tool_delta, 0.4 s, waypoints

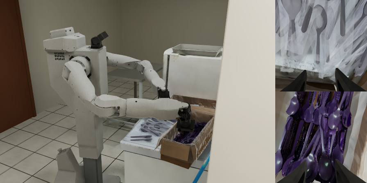R 297 741 1296, 20 90 39, 95 -8 -31, 42. L 208 814 1647, 10 98 15, 15 -17 97, 42. Base. Head 6 55. Camera 917, 0 34 94, 100 0 0

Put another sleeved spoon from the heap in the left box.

R500500500500501501501 L503492507500500500501 B500500500 E500501
